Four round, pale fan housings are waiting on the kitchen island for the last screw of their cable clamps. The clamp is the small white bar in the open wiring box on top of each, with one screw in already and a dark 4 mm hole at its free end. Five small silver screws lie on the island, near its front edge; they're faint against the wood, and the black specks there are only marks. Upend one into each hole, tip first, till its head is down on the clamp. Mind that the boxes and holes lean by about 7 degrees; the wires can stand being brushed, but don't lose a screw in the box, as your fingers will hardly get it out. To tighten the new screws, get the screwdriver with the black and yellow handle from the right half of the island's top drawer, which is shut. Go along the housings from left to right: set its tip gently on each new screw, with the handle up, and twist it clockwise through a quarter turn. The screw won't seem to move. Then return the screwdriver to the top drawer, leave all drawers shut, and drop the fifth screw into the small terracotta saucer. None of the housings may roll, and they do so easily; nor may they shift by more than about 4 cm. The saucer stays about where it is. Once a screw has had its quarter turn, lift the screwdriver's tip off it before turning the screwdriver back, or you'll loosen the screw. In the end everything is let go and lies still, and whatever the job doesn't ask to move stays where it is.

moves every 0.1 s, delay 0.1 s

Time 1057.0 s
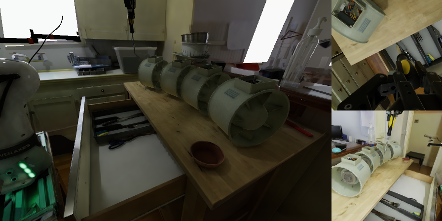C527 R458475451504599517494517402025e392447346

R505499502
R505499502
R504499503
R503499503
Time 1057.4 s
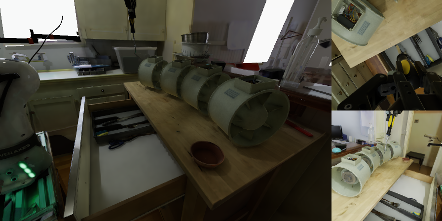C527 R459475450505599516493516402025e391447348

R501500503
R499500503
R499500502
hold
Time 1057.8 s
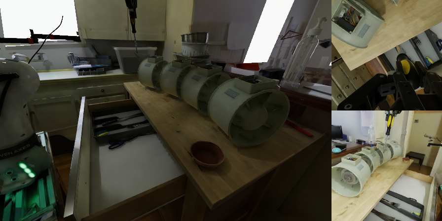C527 R460475451507599515492515401025e391447349

hold
hold
hold
hold
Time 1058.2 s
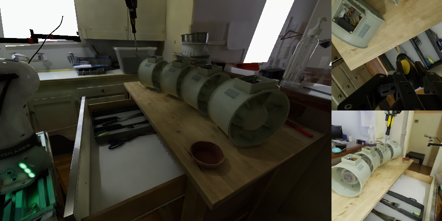C527 R460475451506599515492515402025e391447349

hold
hold
R499498502e499500501
R500493507501501498490e497500506
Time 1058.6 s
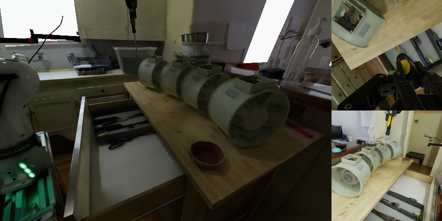C527 R460474451506599515493516401025e390447349

R501486515501502495490e494501515
R503481525501503491490e491503526
R505480537501505489490e491506538
R509485548500506488490e495510549
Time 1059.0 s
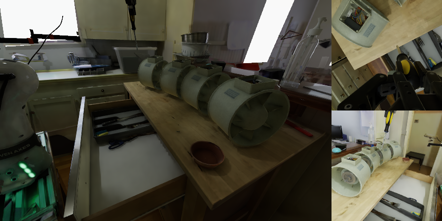C527 R459470455510598517494518402025e389447352

R516493557501507489490e501516558
R524503562501508491490e511522562
R534513562502508494490e523528562
R542520558504509498490e534532558
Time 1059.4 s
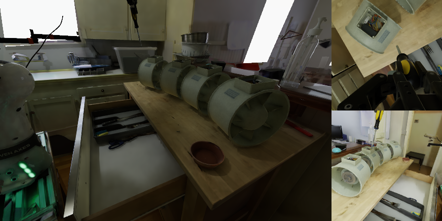C527 R460469469518597517492518402025e389450365

R549523552506509501490e542535551
R552522543508509504490e546537541
R551518535510509505490e547536532
R547512528511508505490e543533524
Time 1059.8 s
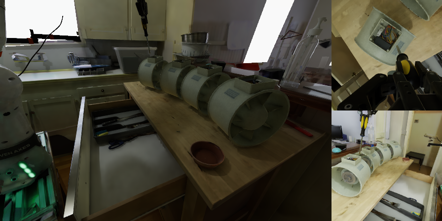C527 R472478481516597518486520403025e399458377

R538506522510507504490e535528517
R526500518509506503490e525521513
R512496516506505501490e514514510
R503493515505503500490
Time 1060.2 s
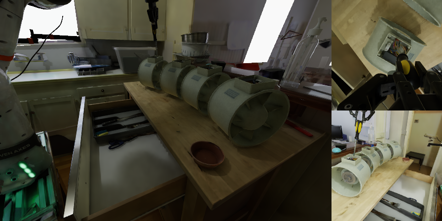C527 R485483483512597523480525405025e409465381

R497493514503503499490
R495493512502502499490
R496495510502503499490
R497496508501503499490
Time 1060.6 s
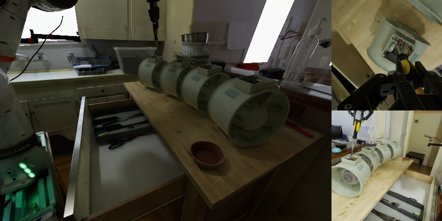C527 R485482485512596526479527406025e411467382

R498498506
R499499504
R500500503
R500500501
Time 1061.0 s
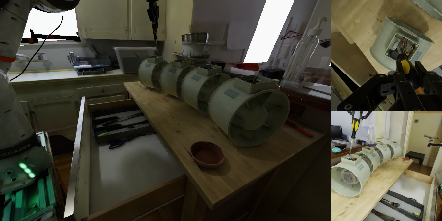C527 R485481487512596527477529407025e411467383

hold
hold
R501500498
R501500498
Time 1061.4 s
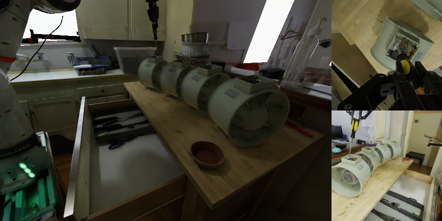C527 R484481487513596526477529407025e411468384

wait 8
R499502501e499499499
R501507502e500500500
R502510503e501502501
R502509503e501502501
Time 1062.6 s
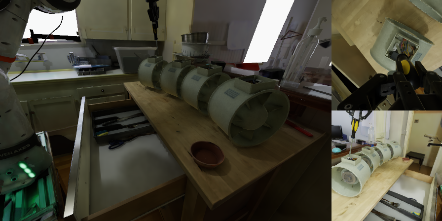C527 R485482487513596526477528407025e411468384

R502507503e501502501
R503504503
R503502503e501502501
R503502503e501502501
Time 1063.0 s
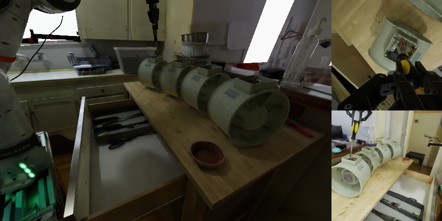C527 R485483487512596525477527407025e411468384

R503502503e501502501
R501502503e501502501
Re501502501
Re501502501
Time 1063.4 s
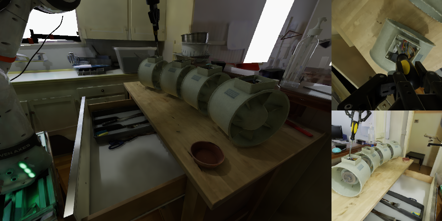C527 R486484488513596526477528407025e411468384

R498499499e501502501
R498499499e501502501
R498499499e501502502
hold
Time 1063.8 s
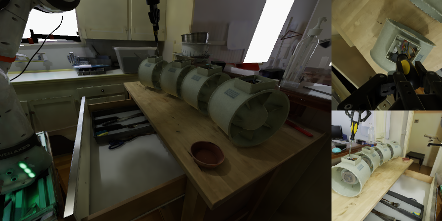C527 R486484488513596526477528407025e411468383

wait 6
Re502503502
R500501500e501501501
R499501500e500500500
Re500500500
hold
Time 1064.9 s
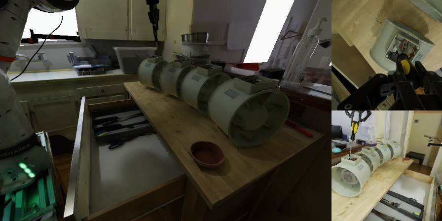C527 R485484488513596526477528407025e410467383

hold
hold
hold
hold
